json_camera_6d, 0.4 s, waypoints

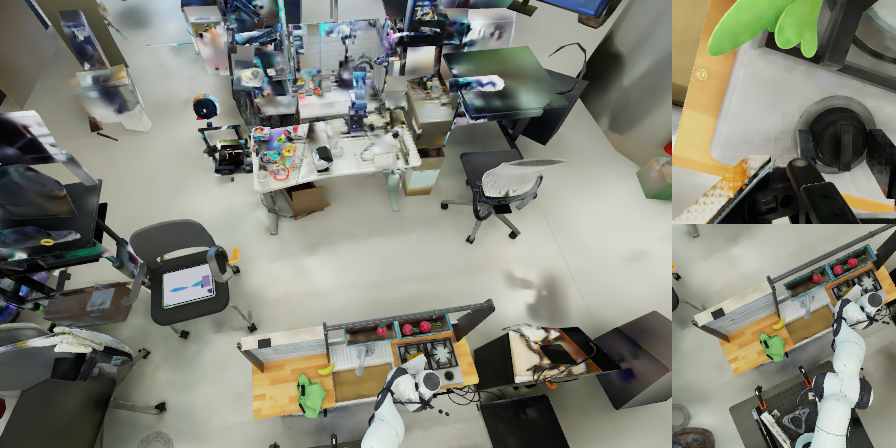R 402 766 1655, 6 42 91, 89 -44 14, 32. Camera 1851, 0 -50 -86
{"arm": {"position": [0.402, 0.766, 1.655], "rotation": [-0.459, -0.794, 0.399, 0.886, -0.440, 0.143], "gripper": 0.032}}

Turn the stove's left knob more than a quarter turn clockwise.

{"arm": {"position": [0.400, 0.766, 1.658], "rotation": [0.101, -0.906, 0.412, 0.992, 0.061, -0.110], "gripper": 0.000}}
